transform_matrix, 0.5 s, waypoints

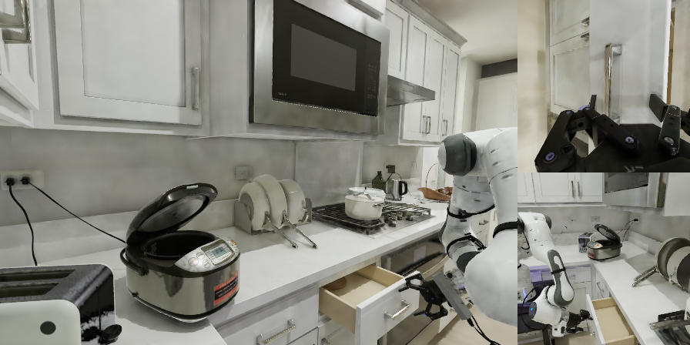R 376 -403 -122, 73 27 -63, 65 1 76, 79. Camera -2 572 431, 80 -60 -8, -60 -80 1
matrix: -0.212 0.654 0.726 0.376 0.962 0.010 0.272 -0.403 0.171 0.756 -0.632 -0.122; gripper: 0.079

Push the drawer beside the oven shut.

matrix: -0.198 0.647 0.736 0.470 0.965 -0.001 0.261 -0.411 0.169 0.763 -0.624 -0.126
